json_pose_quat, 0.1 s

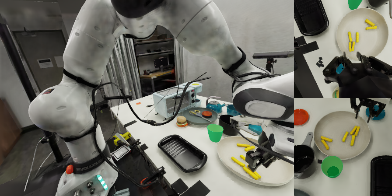R 505 -298 82, 7 22 -97, 95 -31 0, 49. Camera 61 -420 504, 40 86 -32, 87 -46 -16
{"arm": {"position": [0.505, -0.298, 0.082], "rotation": [0.067, -0.803, -0.584, -0.093], "gripper": 0.049}}

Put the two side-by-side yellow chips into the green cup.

{"arm": {"position": [0.512, -0.303, 0.073], "rotation": [0.069, -0.815, -0.567, -0.101], "gripper": 0.050}}
